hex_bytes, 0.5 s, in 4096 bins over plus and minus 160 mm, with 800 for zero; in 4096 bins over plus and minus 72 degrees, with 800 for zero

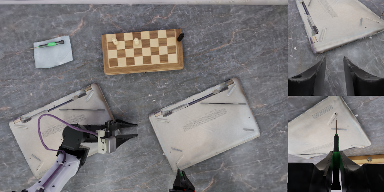R 117 628 -277, 4 97 24, -98 0 18, 12. L -32 682 -141, 100 6 0, 0 0 -100, 29. Camera 739, 0 100 -3, 100 0 0

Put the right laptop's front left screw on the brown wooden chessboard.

7AD7F181C689994987FFF7DE7E49877AF72C79BD8D
